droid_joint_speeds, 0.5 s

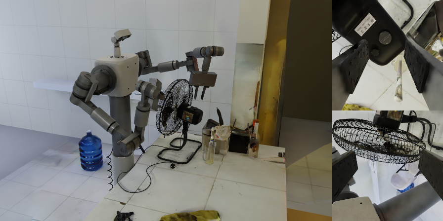R joints 150 -83 -80 -105 91 127 72, 354 -151 463, 0 86 -50, 0 -50 -86, 70. L joints -15 94 -1 -40 74 -110 7, 510 140 413, -18 4 -98, 79 59 -13, 40. Camera 941 -1678 998, -32 88 -34, 94 34 0

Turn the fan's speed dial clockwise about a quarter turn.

[0.00, 0.00, 0.00, 0.00, 0.00, 0.00, 0.00, 0.25, -0.06, 0.05, 0.01, 0.14, -0.02, -0.06, 0.08, 0.58]
